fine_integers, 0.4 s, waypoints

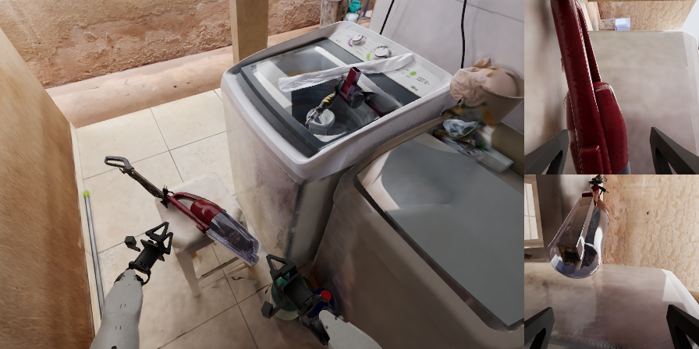R 412 137 -235, 52 83 -19, 9 16 98, 89. L 442 538 -317, 100 -1 -9, 9 -2 100, 64. Base. Head 20 50. Camera 136 76 531, 60 21 -77, 33 -94 0
41233,13680,-23452,5951,20965,17328,8915,44177,53808,-31731,12978,12611,11731,6381,0,0,0,3442,8745

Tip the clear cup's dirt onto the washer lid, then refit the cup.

42783,16444,-28383,5271,21257,17167,8915,48579,51051,-35043,11548,14000,10261,6522,1,-3,0,3440,8745
